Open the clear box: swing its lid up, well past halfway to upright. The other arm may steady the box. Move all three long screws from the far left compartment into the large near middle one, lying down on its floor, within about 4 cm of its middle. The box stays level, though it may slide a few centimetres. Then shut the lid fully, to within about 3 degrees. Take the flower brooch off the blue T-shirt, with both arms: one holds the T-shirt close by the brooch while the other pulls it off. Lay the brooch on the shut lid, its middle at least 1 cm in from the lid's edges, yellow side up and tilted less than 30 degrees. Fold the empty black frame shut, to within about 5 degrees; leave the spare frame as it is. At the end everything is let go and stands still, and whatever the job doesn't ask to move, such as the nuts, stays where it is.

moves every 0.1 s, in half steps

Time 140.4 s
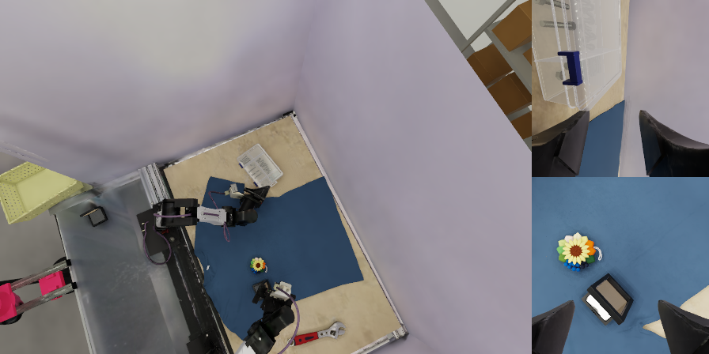C577 R508796206515577562594508467089 L503811313540525588525404516051

L509488482503496504500
L503486490505500509500
L495488497507504517500
L484484505510510525500
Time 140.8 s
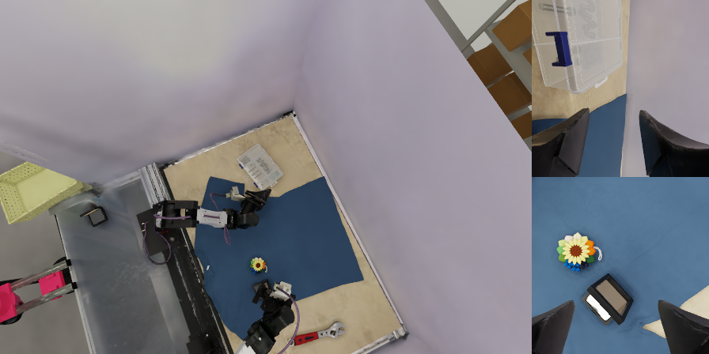C577 R508796206515577562594508467089 L504811310541526587528405515051

L477480506513518533500
L471476506512524539500
L471466504513530542500
L473466509515532543500
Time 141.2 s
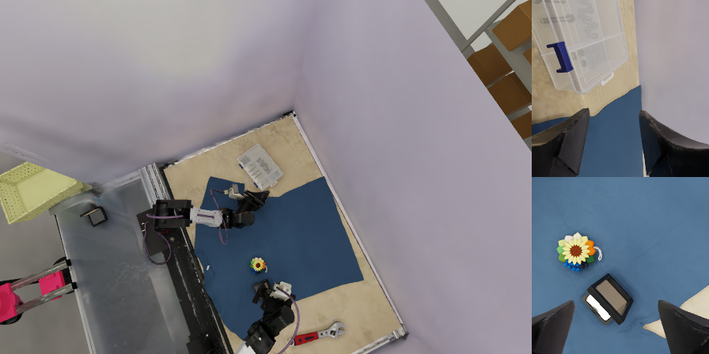C577 R508796206515577562594508467089 L501810309547529584544410506051

L469474509515532547500
L468482506515534550500
L467486504515534552500
L466488506515536550500
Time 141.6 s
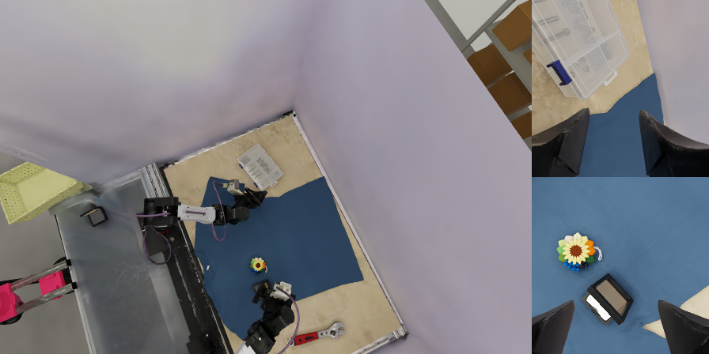C577 R508796206515577562594508467089 L498807309553534578561421493051

L463490506515536550500
L461494512515536550500
L460498514518536549500
L461502521519538547500
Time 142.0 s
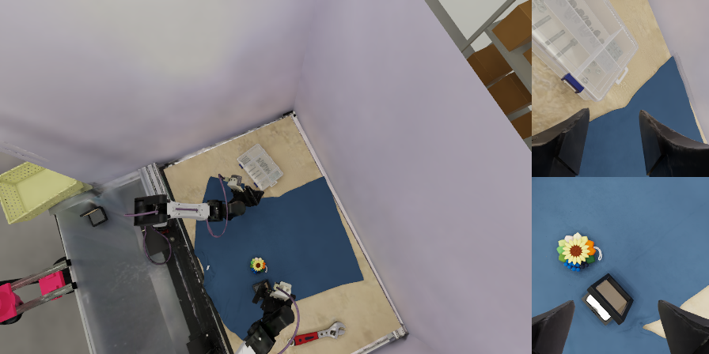C577 R508796206515577562594508467089 L494806310557540572573436478051

L460506523522540546500
L461508530523542543500
L464506531523544538500
L466504532524544537500
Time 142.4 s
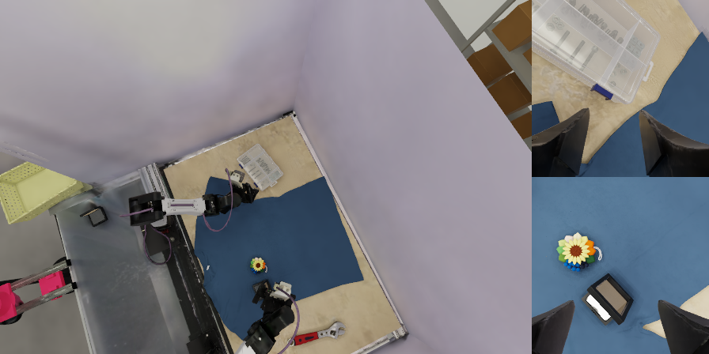C577 R508796206515577562594508467089 L488810315560547565580455460051

L472500533526546533500
L475496532527546531500
L475492532526546528500
L479488534525546526500
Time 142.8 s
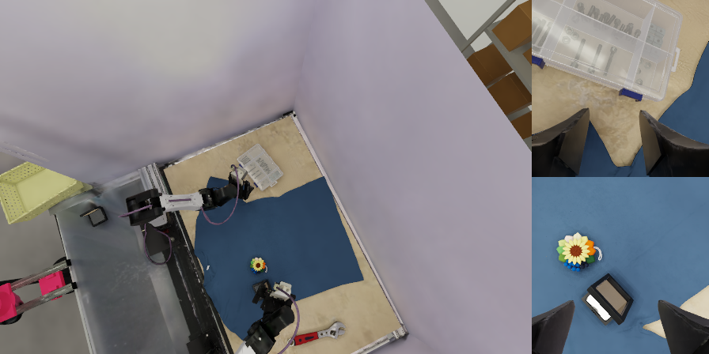C577 R508796206515577562594508467089 L483814320562553558577474441051

L480486531524544523500
L484486523522536518500
L485488517519532516500
L487486513516528512500
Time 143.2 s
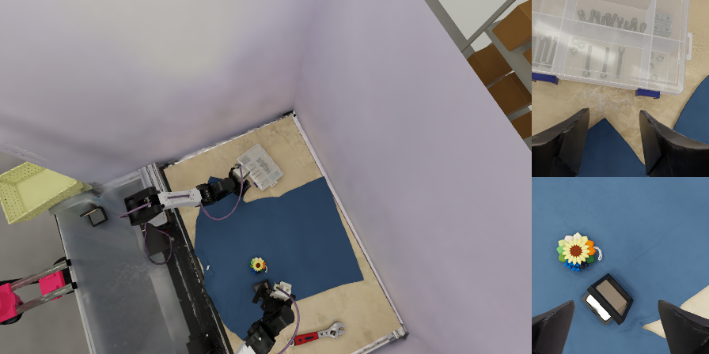C577 R508796206515577562594508467089 L481815323565555551568487428051

L487484518514524512500
L486484520513520509500
L487484518513520509500
L488484519513520509500
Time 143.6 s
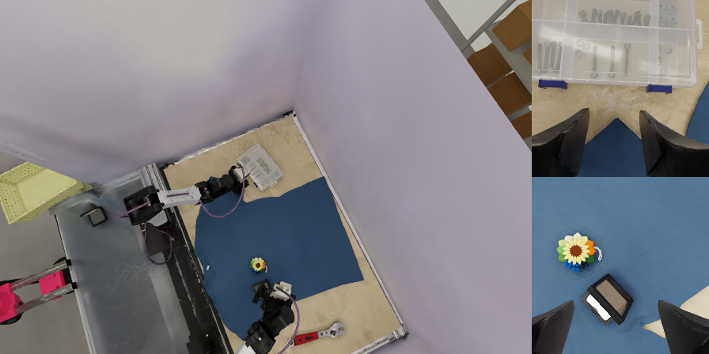C577 R508796206515577562594508467089 L479816325566558548562495422051

L490482515510516507500
L494480513507512504500
L497478510505508498500
L502474510506504496500
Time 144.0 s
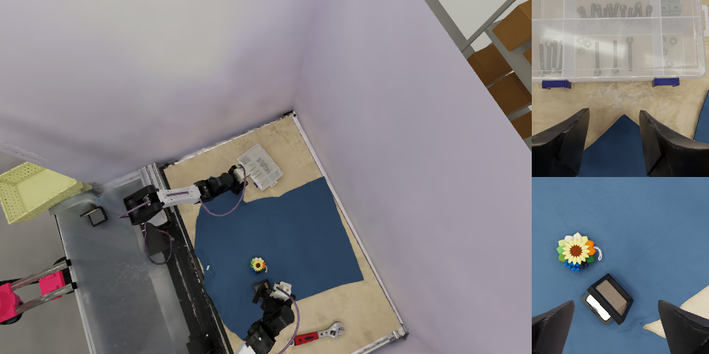C577 R508796206515577562594508467089 L478817326566560546558499419051

L502472510504502496500
L502472510504502496500
L502474510504500493500
L505476509504500493500
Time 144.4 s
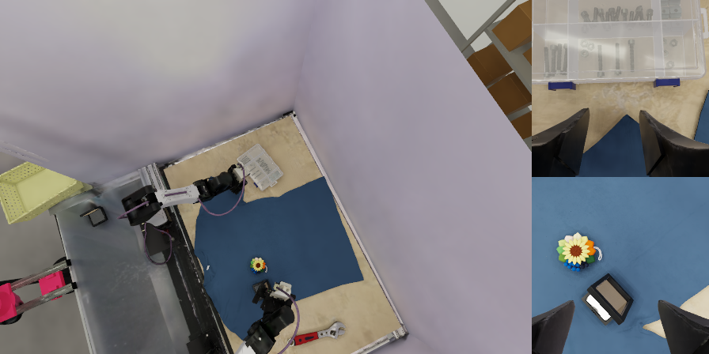C577 R508796206515577562594508467089 L477815327567558546558499418051

L504484504
L505494503
L504496502
L505496503
L504496502
L504496502
L504496502
L504496502
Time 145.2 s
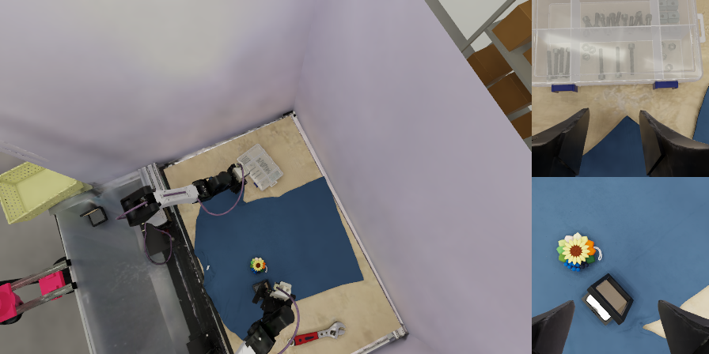C577 R508796206515577562594508467089 L478814327567557546557499418051

L504498502
hold
hold
hold
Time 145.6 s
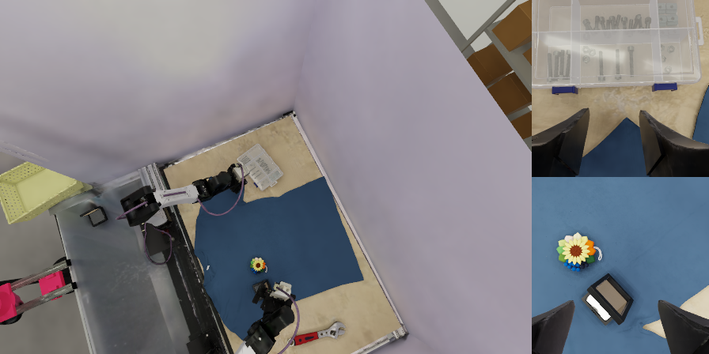C577 R508796206515577562594508467089 L478814327568557547557499418051

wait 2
L501506503497500505500
L503510504494500508500
L507522508489500517500
L505540509482500527500
L501560507476500535500
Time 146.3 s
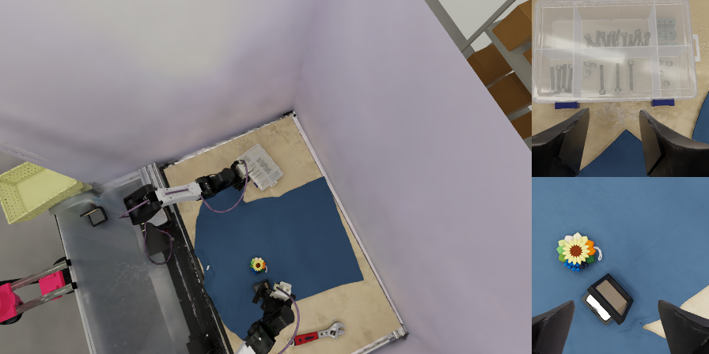C577 R508796206515577562594508467089 L482812330567558546558499418051

L494568504474500539500
L496560500477500533500
L499552497482502527500
L504542497486502520500
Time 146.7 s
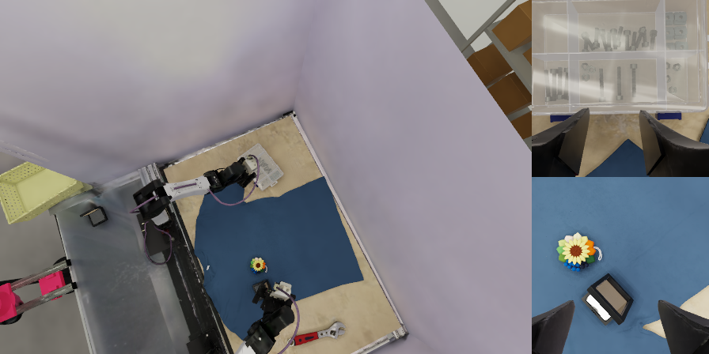C577 R508796206515577562594508467089 L485815333561567542558499418051

L507542499488504516500
L498544495489502517500
L496544494489502517500
L493544492489502517500
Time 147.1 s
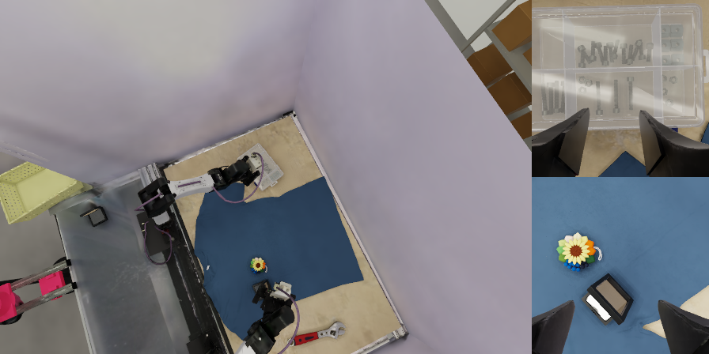C577 R508796206515577562594508467089 L489815335561567542557499418051

L495544493489504517500
L489544490489504517500
L489544490489504517500
L491546491489502517500
